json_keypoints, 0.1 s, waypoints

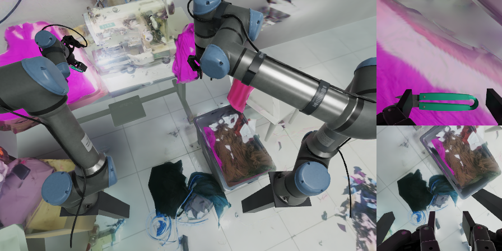R 377 -90 359, -3 -8 -100, -26 -96 9, 35. L 678 574 89, 34 3 -94, -40 -90 -17, 86. Camera -173 7 1049, 44 -2 -90, -4 -100 1
{"right": {"points": [380.1, -80.7, 478.4, 384.1, -64.1, 356.5, 369.8, -116.9, 361.2]}, "left": {"points": [636.9, 571.3, 202.0, 656.4, 526.6, 80.2, 699.3, 622.0, 98.4]}}

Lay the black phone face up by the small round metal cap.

{"right": {"points": [379.8, -80.5, 478.6, 384.5, -63.9, 356.7, 369.4, -117.1, 361.5]}, "left": {"points": [637.3, 571.4, 226.8, 657.2, 527.1, 104.8, 700.0, 622.7, 123.5]}}
